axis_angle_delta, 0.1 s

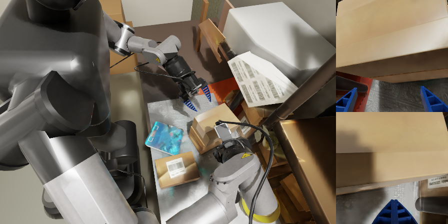R 454 -191 186, 25 62 -74, 91 11 40, 0. L 409 -5 186, 49 -57 -66, -87 -26 -42, 69. Camera 180 -392 807, 10 51 -85, 98 -19 0

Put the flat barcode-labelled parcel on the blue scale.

right position: -0.8 -2.4 2.8; rotation: -0.34 -0.54 -0.77 0.4
left position: -1.8 2.1 2.4; rotation: -0.63 0.32 -0.71 0.1; gripper: 6.8
